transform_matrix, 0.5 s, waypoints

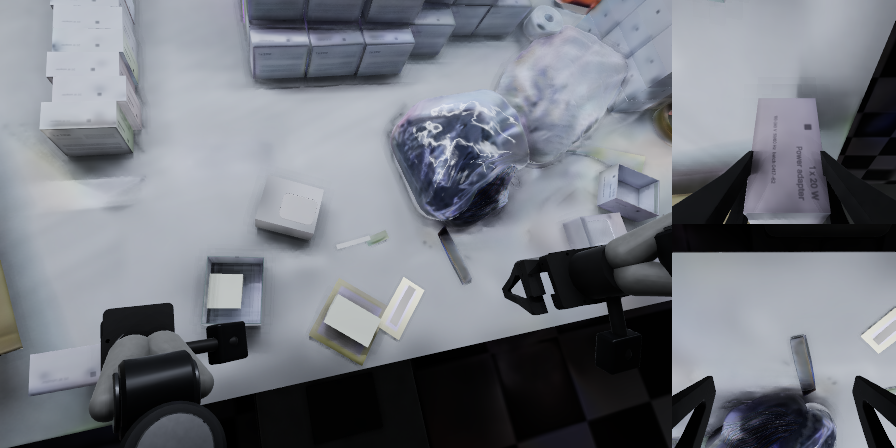R 301 -179 139, -1 1 -100, 0 100 1, 89. L 307 357 94, 2 35 -94, -100 2 -2, 41. Camera 295 210 608, 27 -24 -93, -18 -96 19
right matrix: -1.000 -0.001 -0.010 0.301 -0.002 1.000 0.014 -0.179 0.009 0.014 -1.000 0.139; gripper: 0.089
left matrix: -0.008 -1.000 0.023 0.307 -0.935 0.016 0.353 0.357 -0.353 -0.019 -0.935 0.094; gripper: 0.041

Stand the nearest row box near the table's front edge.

right matrix: -1.000 -0.001 -0.010 0.300 -0.002 1.000 0.014 -0.179 0.009 0.014 -1.000 0.137
left matrix: -0.006 -1.000 0.002 0.292 -0.934 0.006 0.358 0.359 -0.358 0.001 -0.934 0.064; gripper: 0.000
